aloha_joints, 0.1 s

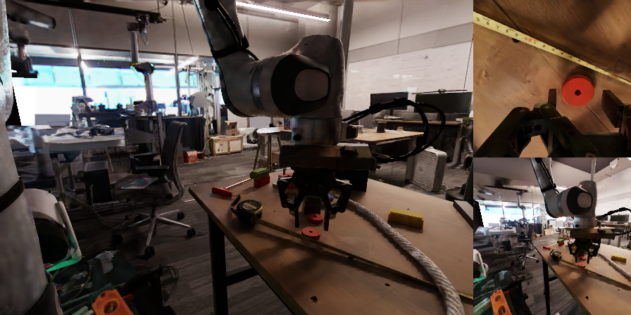R joints -3 7 -3 -144 2 152 -43, 470 -55 29, 1 0 -100, -56 83 -1, 47. Camera 65 -296 269, 64 74 -22, 76 -65 -2
[-0.055, 0.129, -0.059, -2.508, 0.036, 2.656, -0.747, 0.58]

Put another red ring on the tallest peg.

[-0.058, 0.133, -0.055, -2.503, 0.036, 2.648, -0.755, 0.59]
